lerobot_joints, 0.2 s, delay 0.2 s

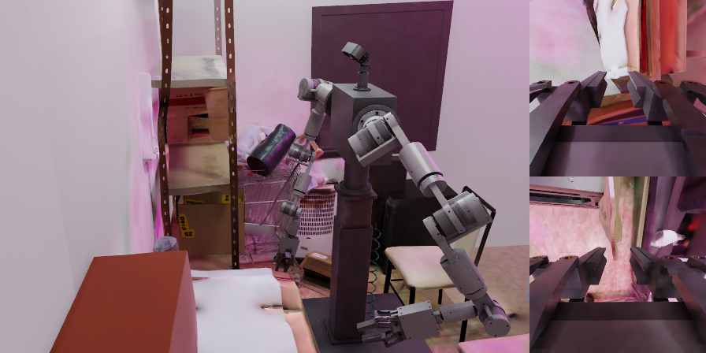R joints 104 -82 -143 -36 10 27 -25, 195 -389 -274, 25 -1 -97, 97 0 25, 34. L joints 124 42 1 -57 92 105 -89, 106 690 164, 89 -25 -38, -36 10 -93, 31. Camera 514 1774 1060, -10 -93 -34, -99 11 0
{"right_j1.pos": 103.8, "right_j2.pos": -81.7, "right_j3.pos": -143.4, "right_j4.pos": -36.5, "right_j5.pos": 9.8, "right_j6.pos": 26.5, "right_j7.pos": -25.1, "right_grip.pos": 46, "left_j1.pos": 123.8, "left_j2.pos": 41.7, "left_j3.pos": 0.5, "left_j4.pos": -57.2, "left_j5.pos": 92.2, "left_j6.pos": 104.6, "left_j7.pos": -89.2, "left_grip.pos": 42}

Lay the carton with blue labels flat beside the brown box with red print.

{"right_j1.pos": 104.2, "right_j2.pos": -82.5, "right_j3.pos": -143.7, "right_j4.pos": -34.3, "right_j5.pos": 9.9, "right_j6.pos": 25.2, "right_j7.pos": -25.0, "right_grip.pos": 47, "left_j1.pos": 123.8, "left_j2.pos": 41.7, "left_j3.pos": 0.5, "left_j4.pos": -57.2, "left_j5.pos": 92.2, "left_j6.pos": 104.6, "left_j7.pos": -89.2, "left_grip.pos": 43}
